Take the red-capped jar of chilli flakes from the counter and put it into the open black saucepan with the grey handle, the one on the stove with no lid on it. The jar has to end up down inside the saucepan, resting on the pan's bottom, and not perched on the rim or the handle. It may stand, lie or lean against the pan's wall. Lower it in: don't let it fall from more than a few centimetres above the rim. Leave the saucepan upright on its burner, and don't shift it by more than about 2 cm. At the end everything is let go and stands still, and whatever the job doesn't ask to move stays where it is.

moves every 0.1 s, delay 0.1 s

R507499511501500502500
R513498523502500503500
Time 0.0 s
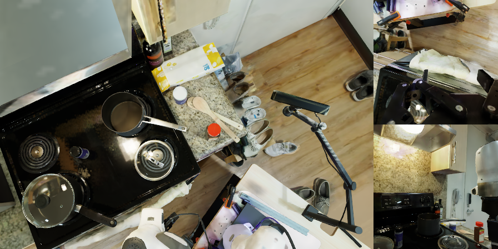C579 R478758201515599499430510429087e576659157

R521496536503501505500
R526495544505500506500
R530494547506500507500
R524495534505499506500
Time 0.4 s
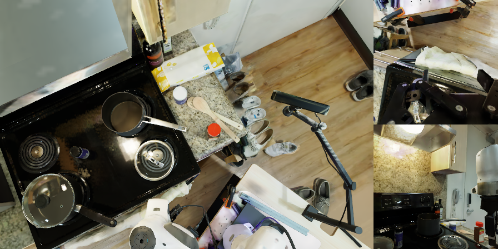C579 R482757209512599500429509431087e578660156

R524495533505499506500
R525495535506499506500
R528495542506500507500
R523497532505500505500
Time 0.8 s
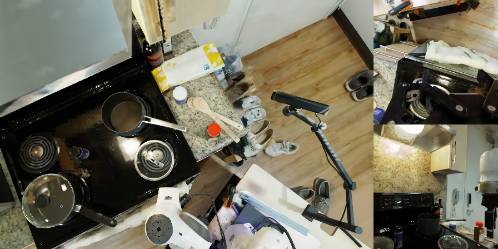C579 R488756219507600504428508431087e582662153

R524496533505499505500
R524496535505499506500
R527495541506499506500
R522496532505499505500
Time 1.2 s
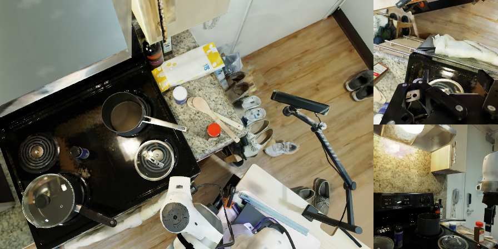C579 R494755229502600507427506432087e584664151

R523496532505499505500
R524496534505499505500
R527496540506499506500
R523497531505499505500
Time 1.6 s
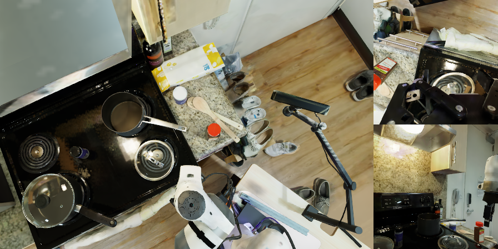C579 R499754239497599510426505433087e585664149

R523497532505499505500
R524496534505499505500
R527496540506500506500
R522497531505500504500
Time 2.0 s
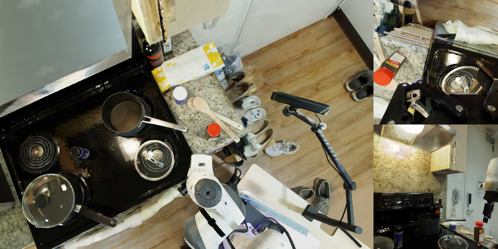C579 R505753249492599514426503433087e585665149

R523499532505500504500
R523500535505499504500
R526501541505499504500
R522502533504499503500
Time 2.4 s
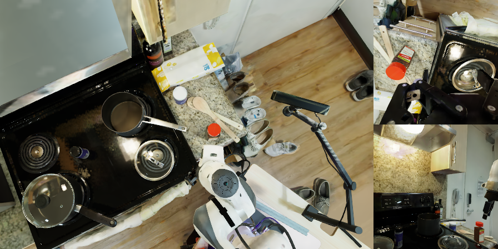C579 R511752258487598518425502434087e585665149

R522503535504499503500
R522503539505499503500
R526503545505500504500
R522503536504500502500
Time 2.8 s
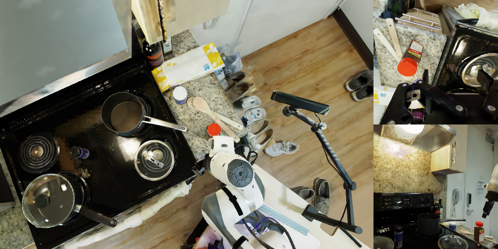C579 R516753268482596521424500434087e584663152

R522505536503500501500
R521506536503499501500
R521507536503499501500
R519507534503499501500
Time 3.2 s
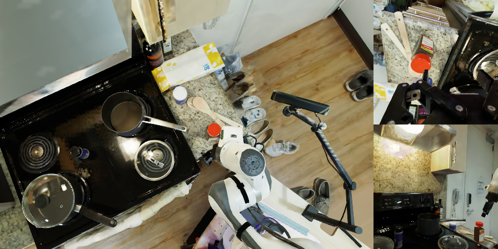C579 R522755277479595524424499435087e583662156

R513505525
R508504521
R505504518
R504504517
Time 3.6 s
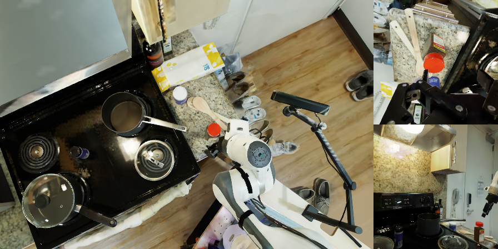C579 R527757283479594525424501435087e581660161

R504503516
R504503515
R503502514
R503502514
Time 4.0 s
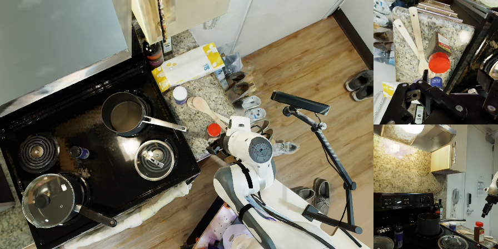C579 R529758286479594526424501435087e580659164

R502502513
R501501511
R500500509
R499499507
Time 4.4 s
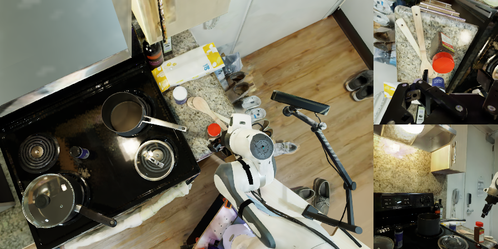C579 R530759288480595525424501435087e579658166

R499498506
R499498504
R499499503
hold
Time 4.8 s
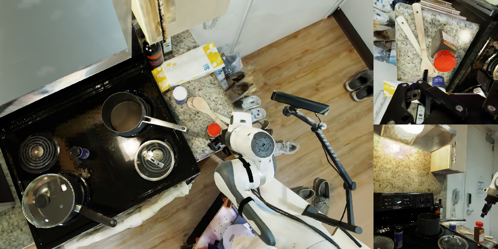C579 R530759290478594526424500435087e578658167

hold
hold
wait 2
R498514505
R496527511
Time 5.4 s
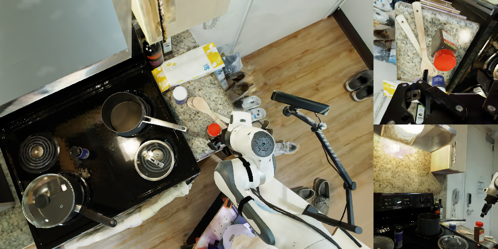C579 R529759290478594526425500434087e578658168

R495530511
R494539511
R492543512
R494533509
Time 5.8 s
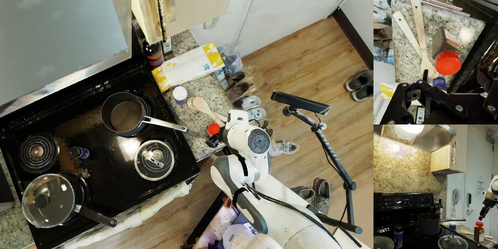C579 R528767294477594526424500435087e574657175

R496530507
R496526506
R497518505
R498511503
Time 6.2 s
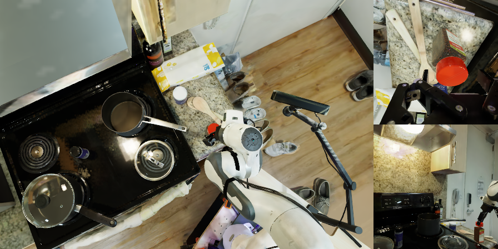C579 R526776296478594526424500435087e569656183

R499505501500500500460
R500500501500500500460
R500499500500500500460
R500499500500500500460
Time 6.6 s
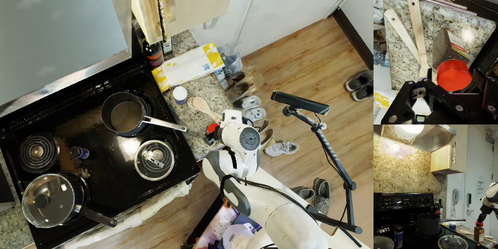C579 R526778297478594526424501435070e566656185

R499500499500500500460
R500500498500500500460
R499500498500500500460
R499500498500500500460
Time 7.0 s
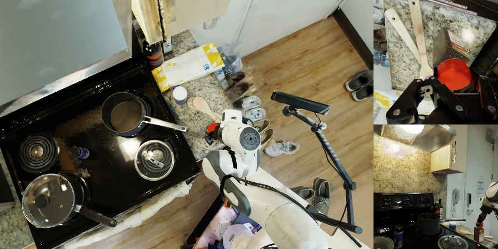C579 R526778297478594526424501435057e566656185

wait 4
R500486498
R500472498
R500449499
R501428499
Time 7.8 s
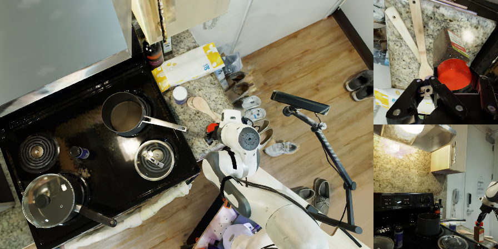C579 R525776297479594526425502434057e568656184

R503416499
R505412498
R506437497
R507462496
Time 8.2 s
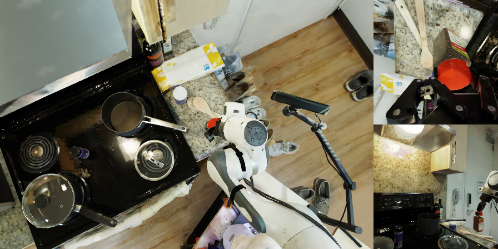C579 R524754297477594526426501433057e574657174

R506485496
R506497497498502498490
R505499498498502498490
R505498499498502498490
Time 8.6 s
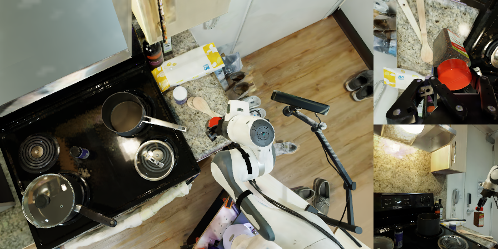C579 R524748297476593526426500433057e577657170

R504498500
R503497501
R502497502
R501499502
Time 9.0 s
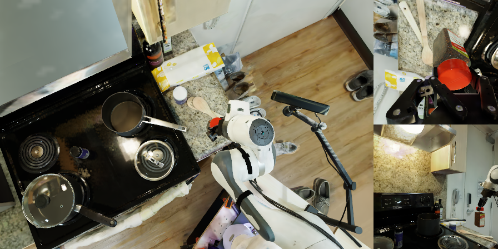C579 R525748296478594525425500434057e577657170

hold
hold
hold
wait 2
R499486501
